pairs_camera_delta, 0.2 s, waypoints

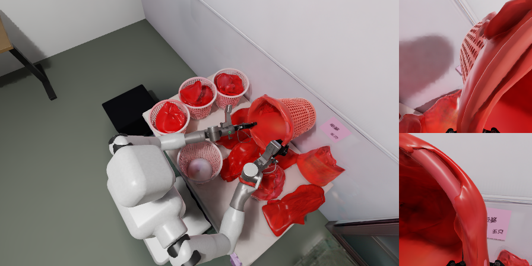R 434 43 977, 78 -55 30, 62 66 -41, 8. L 332 -56 1169, 96 -22 14, 17 11 -98, 6. Camera 1576, 0 -45 -89

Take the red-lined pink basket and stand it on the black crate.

R: rotation rx=-0.1 ry=+0.0 rz=+0.0 grip=-8 | L: position x=+1 y=+0 z=-1 rotation rx=+0.3 ry=+0.4 rz=-0.2 grip=-6
